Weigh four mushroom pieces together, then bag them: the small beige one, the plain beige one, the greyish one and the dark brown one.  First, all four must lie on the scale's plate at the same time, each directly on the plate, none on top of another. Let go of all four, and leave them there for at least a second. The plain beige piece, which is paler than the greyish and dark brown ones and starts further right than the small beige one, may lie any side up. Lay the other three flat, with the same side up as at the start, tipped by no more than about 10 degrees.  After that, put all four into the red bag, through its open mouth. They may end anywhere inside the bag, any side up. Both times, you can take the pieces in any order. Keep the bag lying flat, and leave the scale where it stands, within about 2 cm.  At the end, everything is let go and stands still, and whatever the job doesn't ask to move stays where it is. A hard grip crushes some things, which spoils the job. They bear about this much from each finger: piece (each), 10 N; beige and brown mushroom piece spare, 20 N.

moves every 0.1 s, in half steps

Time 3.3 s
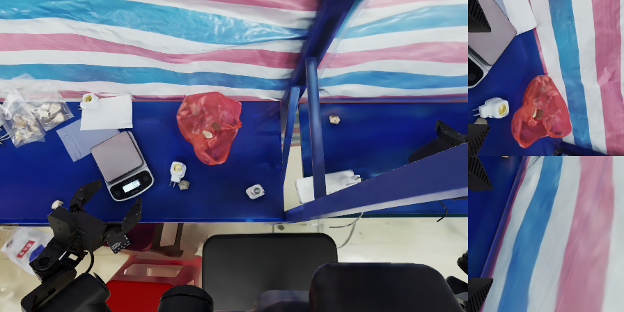C577 R647701330467558575592502539108e630687210 L428701278532555577592501461108e457683166

L474508497490504503500
L450516491479508509500
L415526485469514516500
L395536482461516520500
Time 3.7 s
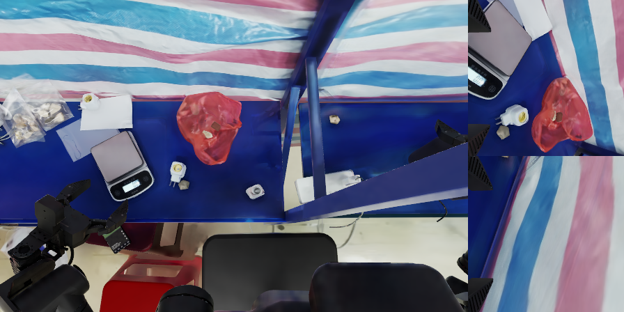C577 R647701330467558575592502539108e630687210 L416704276533569564589501454108e443677169

L377538481457518524489
L377540477455520524489
L373542477454518528479
L375544477456518528483
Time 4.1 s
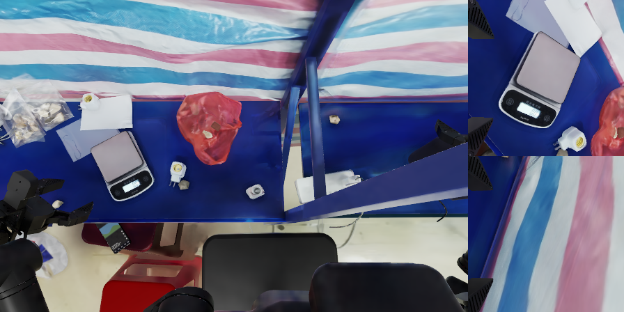C577 R647701330467558575592502539108e630687210 L391711272524590536581502441093e420660179

L381542478458518528477e426412564
L385540476460516528484e440418567
L401536477467514526483
L413536477471512522489
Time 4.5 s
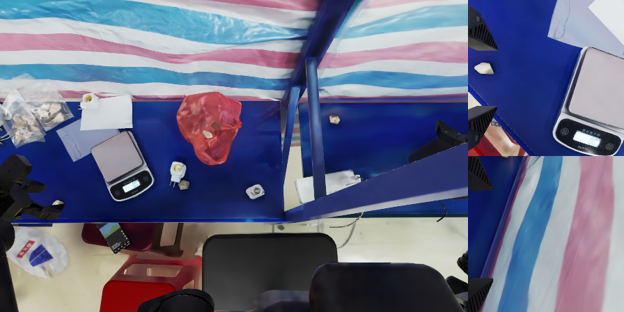C577 R647701330467558575592502539108e630687210 L370718269508599510573501432071e409646191

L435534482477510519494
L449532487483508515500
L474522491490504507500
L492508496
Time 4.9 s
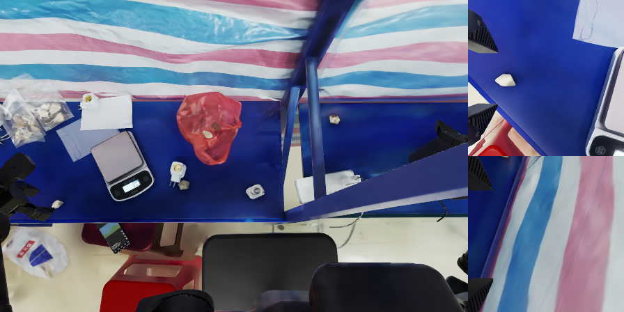C577 R647701330467558575592502539108e630687210 L362723267500600499570499428067e406642199

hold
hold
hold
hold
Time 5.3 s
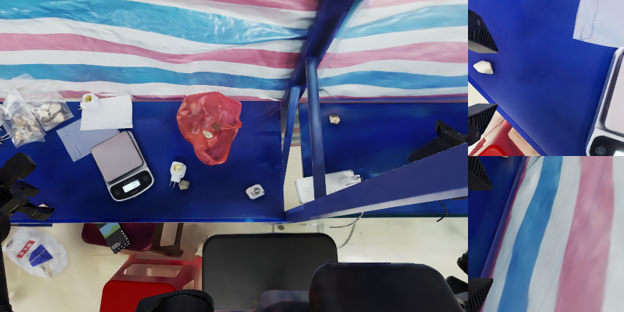C577 R647701330467558575592502539108e630687210 L362723267500600499570499428067e406642199

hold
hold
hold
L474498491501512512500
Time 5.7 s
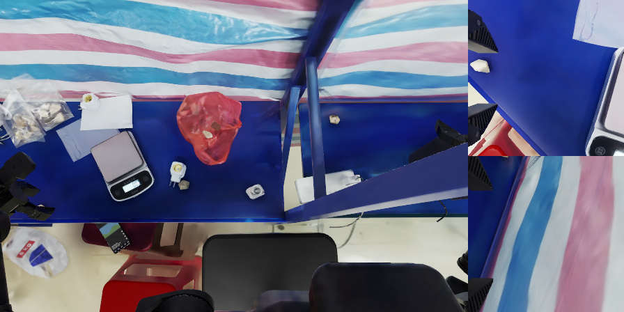C577 R647701330467558575592502539108e630687210 L361723267498600500568501427067e407642198

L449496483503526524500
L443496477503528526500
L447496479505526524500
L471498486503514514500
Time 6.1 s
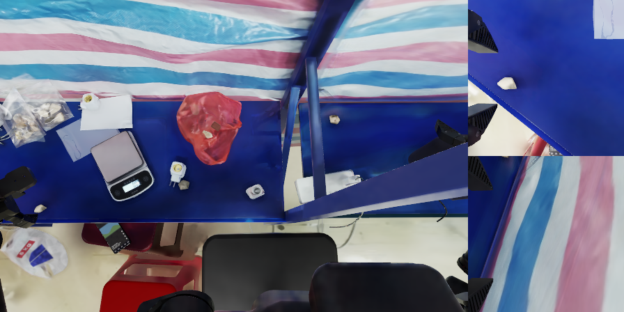C577 R647701330467558575592502539108e630687210 L350722263482598504553513417067e407642194

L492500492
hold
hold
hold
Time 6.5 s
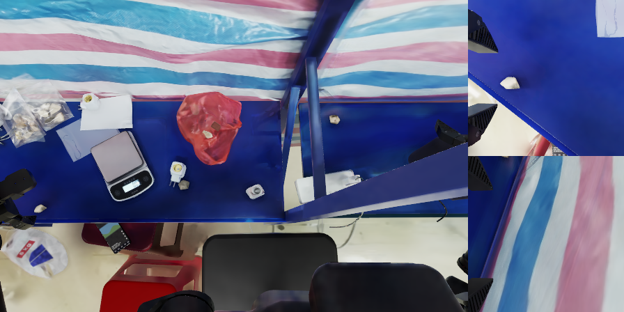C577 R647701330467558575592502539108e630687210 L350722263481598504553514416067e408643193

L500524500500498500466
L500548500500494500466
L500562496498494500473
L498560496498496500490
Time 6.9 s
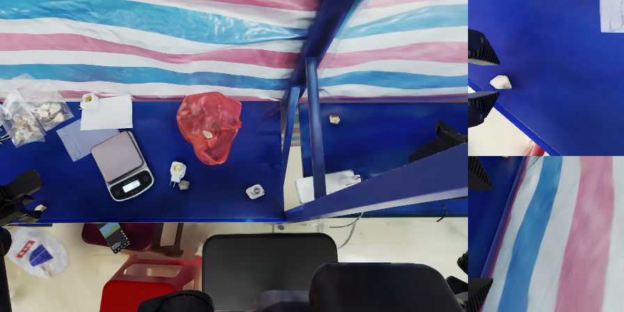C577 R647701330467558575592502539108e630687210 L350731264480598504555515418034e407643195

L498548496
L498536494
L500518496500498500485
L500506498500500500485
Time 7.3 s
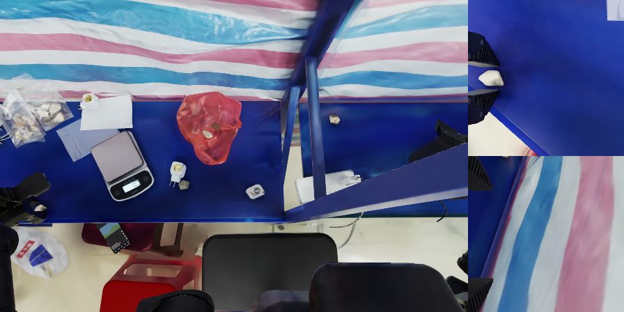C577 R647701330467558575592502539108e630687210 L350737263480598503555514418027e407644197

L500502500500500500488
L500502500500500500495
L498486500
L498470500
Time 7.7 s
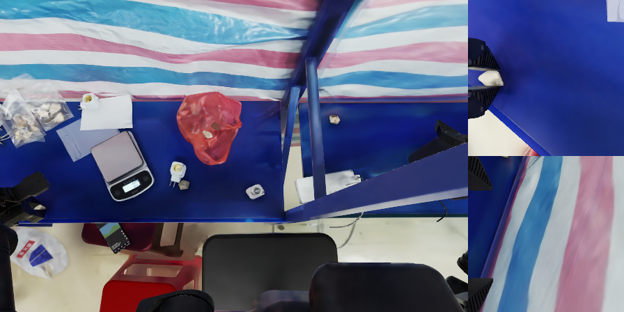C577 R647701330467558575592502539108e630687210 L350735263480598503555514418020e407644196

L500444502
L502428500
L500426504
L500432504
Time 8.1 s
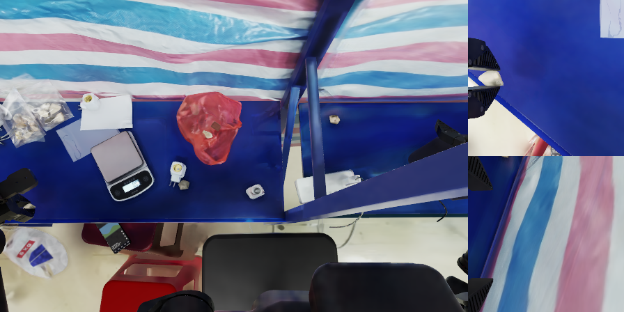C577 R647701330467558575592502539108e630687210 L350722263480598503555514418020e408643193

L500460502
L500486500
L500502496
hold
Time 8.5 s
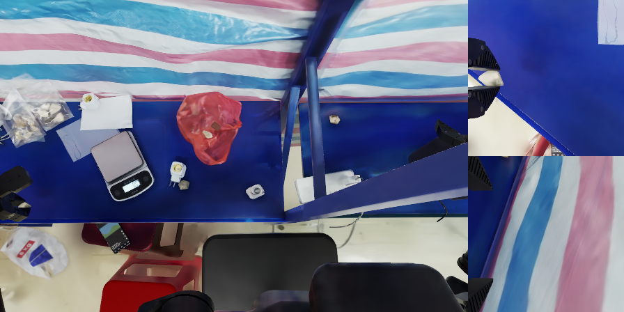C577 R647701330467558575592502539108e630687210 L350719263480598504555514418020e408642192

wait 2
L523492519498504500500
L546484539500506500500
L576482570500512500500
L596484583500514500500
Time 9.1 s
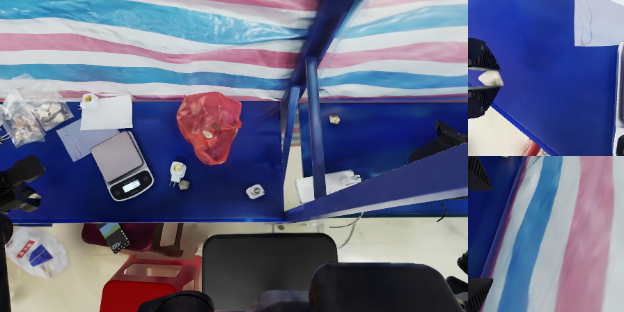C577 R647701330467558575592502539108e630687210 L360717272480598504552514416020e407641195

L609490598500518500500
L613496596500518498500
L611500596500518500500
L609500596500518500500
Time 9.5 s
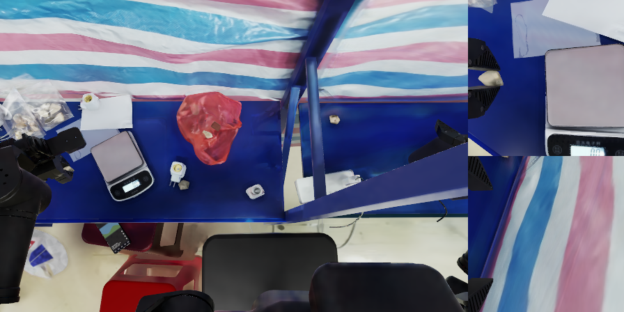C577 R647701330467558575592502539108e630687210 L382716292482598506542514410020e405635206

L599506586500516500500
L588510575500514502500
L560532547498510502500
L537550528498506502500
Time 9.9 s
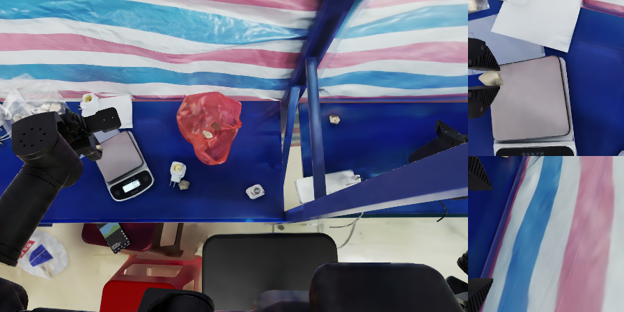C577 R647701330467558575592502539108e630687210 L398719306483598509534514407020e405625222

L508554504
L498542498
L494524496500500500509
L498510496500500500509
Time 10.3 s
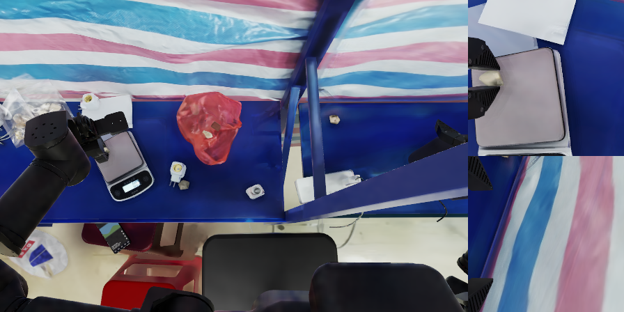C577 R647701330467558575592502539108e630687210 L399726306483598508534514407024e407623227

L498502500500500500507
hold
hold
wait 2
L498484500
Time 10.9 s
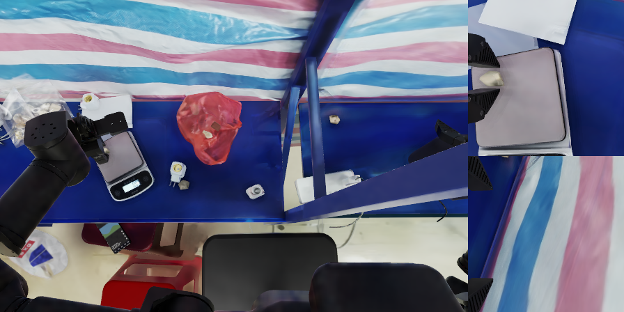C577 R647701330467558575592502539108e630687210 L398726306482598508534513407028e406624226

L500466500
L522452495498512498500
L545448490496524496500
L583466476494538492500
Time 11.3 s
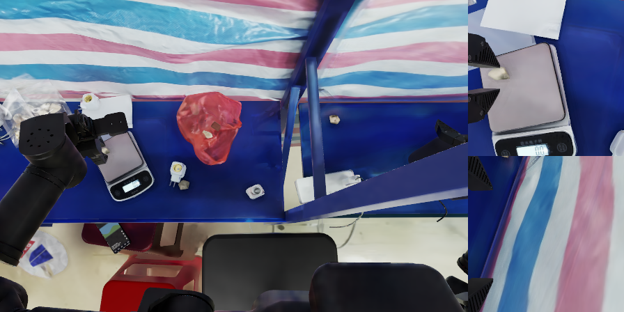C577 R647701330467558575592502539108e630687210 L403718303484599506523510403028e405625221

L610486466491550489500
L622498459487554489510
L620500458486554491510
L621502454486554493519
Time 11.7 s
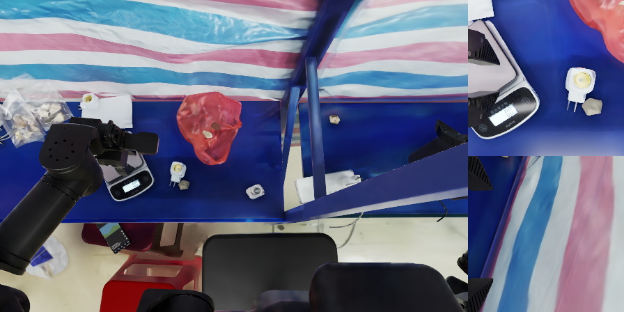C577 R647701330467558575592502539108e630687210 L427717295493600502487501401037e405627219

L619502450484556495514
L613504452484554499520
L609504456484550499514
L594510461486544499516
